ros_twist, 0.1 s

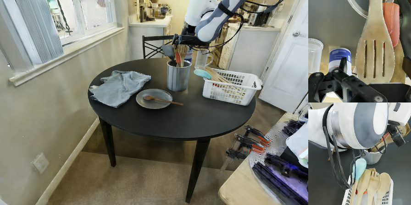R 720 -88 223, 51 -33 -80, 60 80 5, 88. Camera 72 645 462, 65 -51 -56, -61 -79 1

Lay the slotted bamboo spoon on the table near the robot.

twist: {linear: {x: 0.000, y: 0.000, z: 0.000}, angular: {x: 0.00, y: 0.00, z: 0.00}}
gripper: {position: 0.084}
